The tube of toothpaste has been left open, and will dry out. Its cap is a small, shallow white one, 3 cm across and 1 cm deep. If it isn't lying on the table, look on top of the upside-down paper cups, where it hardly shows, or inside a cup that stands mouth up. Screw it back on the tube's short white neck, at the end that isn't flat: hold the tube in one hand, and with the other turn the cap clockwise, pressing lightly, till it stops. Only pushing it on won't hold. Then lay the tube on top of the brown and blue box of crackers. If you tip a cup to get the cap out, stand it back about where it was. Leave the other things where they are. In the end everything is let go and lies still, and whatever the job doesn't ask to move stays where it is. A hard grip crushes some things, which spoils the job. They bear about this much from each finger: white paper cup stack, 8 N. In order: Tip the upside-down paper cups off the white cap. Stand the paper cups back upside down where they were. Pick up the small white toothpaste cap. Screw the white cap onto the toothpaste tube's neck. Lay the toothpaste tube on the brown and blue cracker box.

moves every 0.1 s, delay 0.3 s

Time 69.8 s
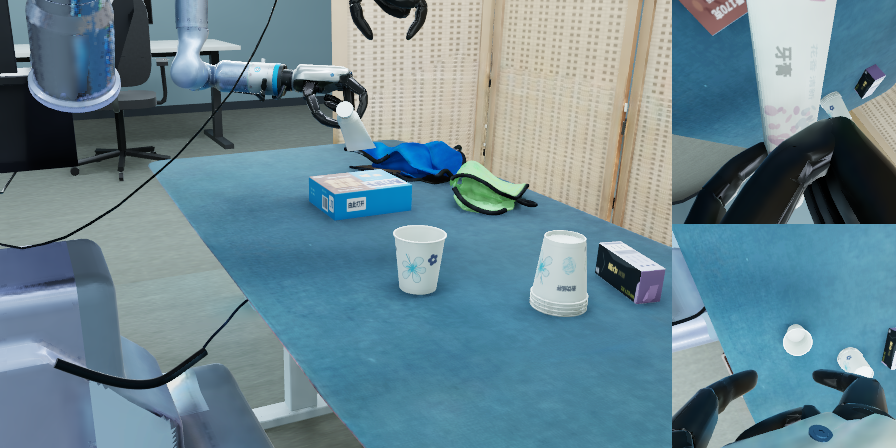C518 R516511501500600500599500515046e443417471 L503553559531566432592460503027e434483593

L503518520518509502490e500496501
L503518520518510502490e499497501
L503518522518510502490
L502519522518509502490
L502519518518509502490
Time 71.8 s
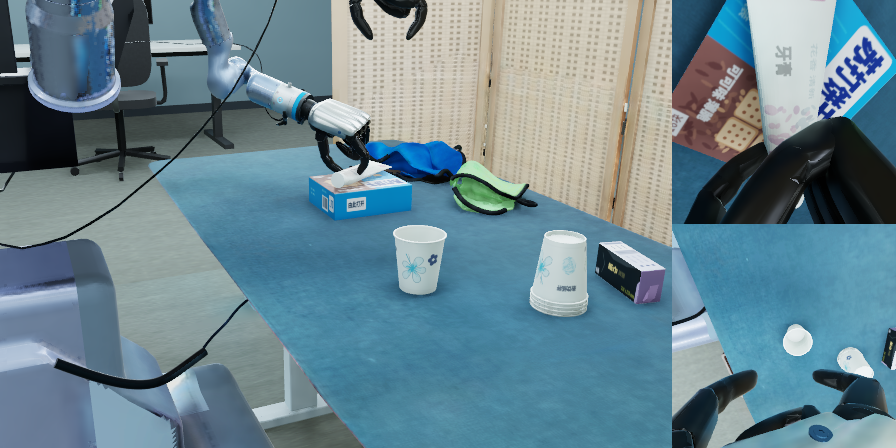C518 R516511501500600500599500515046e443417471 L505580577509596474587479454027e434490590

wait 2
L500500501500500500527
L500500501500500500527
L500500500500500500521
L499500499500500501506
hold
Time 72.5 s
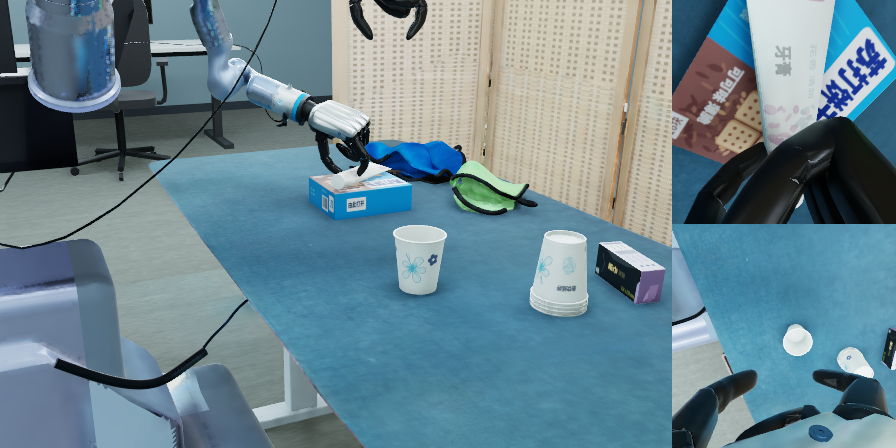C518 R516511501500600500599500515047e443417471 L505580577509596474587479455034e434491590

hold
hold
L500493501500500500506
L500485501500500500506
L496471503500500499509
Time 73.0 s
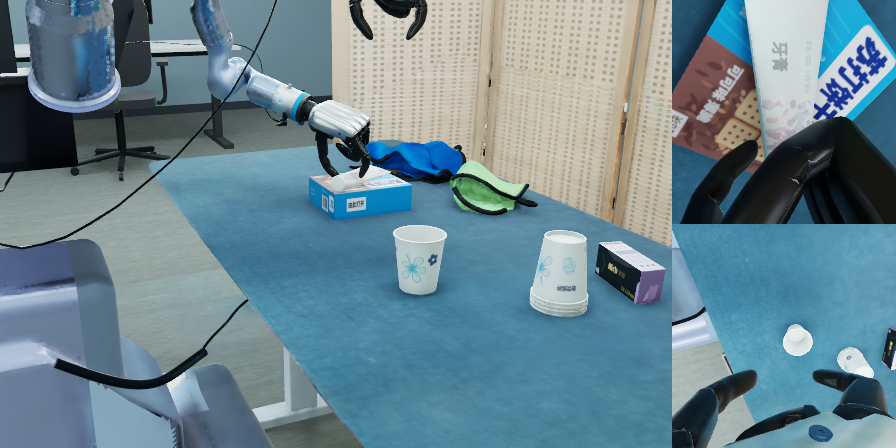C518 R516511501500600500599500515047e443417471 L505580577509596474587480454043e434490590

L491461506500500499508
L480461513499500500506
L472467518
L467472521e481470520
L467472521e478471520
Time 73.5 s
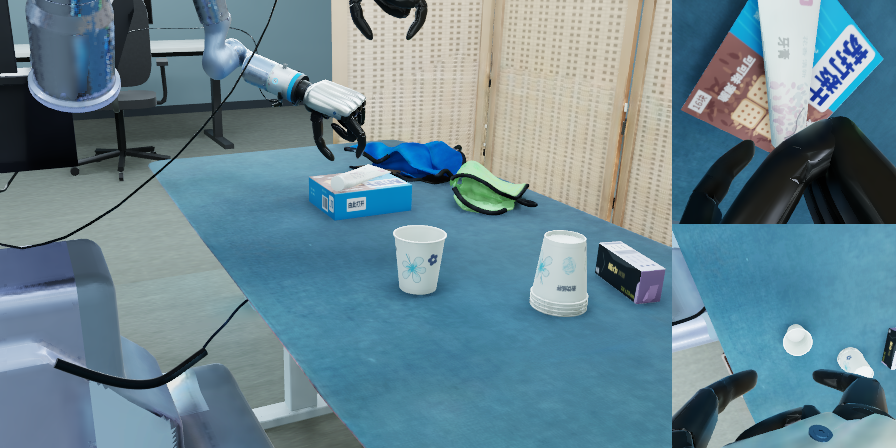C518 R516511501500600500599500515047e443417471 L501569579509596474587480454049e435479593

L476477516
L485483511
L492492505
L497497502
hold
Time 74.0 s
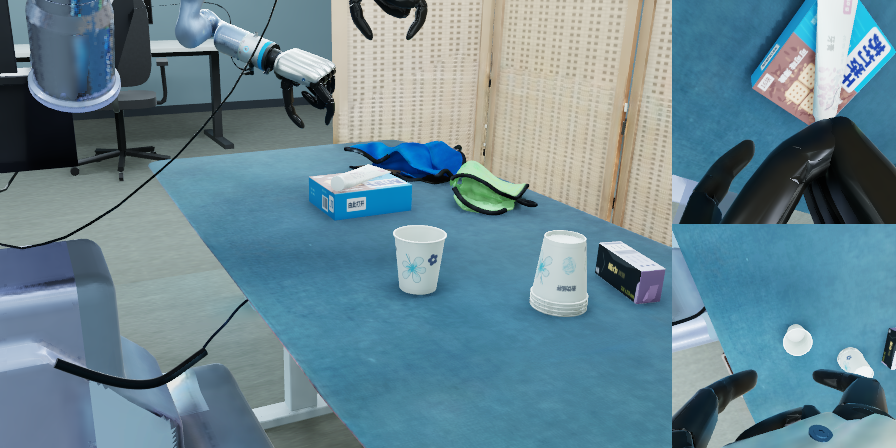C518 R516511501500600500599500515047e443417471 L488556587509596474587480454049e428466600

hold
hold
hold
hold
hold
